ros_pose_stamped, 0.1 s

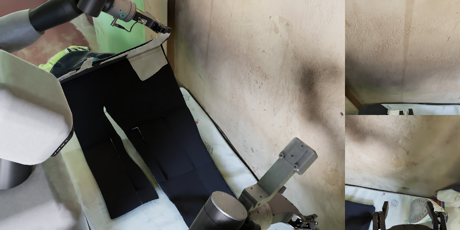R 463 -219 380, 80 12 -59, 15 -99 0, 70. L 500 424 385, 78 0 -63, 4 -100 6, 9. Camera 66 -481 1048, 31 62 -72, 89 -45 0
right_pose: {position: {x: 0.4632, y: -0.2189, z: 0.3796}, orientation: {x: -0.888, y: -0.070, z: -0.454, w: 0.034}}
right_gripper: {position: 0.0704}
left_pose: {position: {x: 0.4995, y: 0.4241, z: 0.3851}, orientation: {x: 0.902, y: 0.031, z: 0.431, w: 0.017}}
left_gripper: {position: 0.0092}

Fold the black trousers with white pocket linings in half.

left_pose: {position: {x: 0.5019, y: 0.3474, z: 0.3984}, orientation: {x: 0.897, y: 0.029, z: 0.439, w: 0.046}}
left_gripper: {position: 0.0000}
